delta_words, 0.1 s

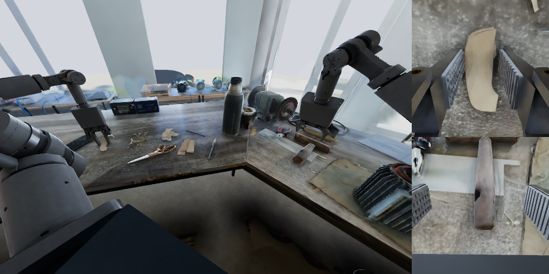R 426 323 475, 38 86 33, 65 0 -76, 81. L -535 444 582, 0 100 0, 92 0 39, 33. Base. Head 29 36. Camera 460, 0 58 82, 100 0 0

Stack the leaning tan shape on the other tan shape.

R tipaway 0 L right 0 tipaway 0 open 17 B500500500 E500499
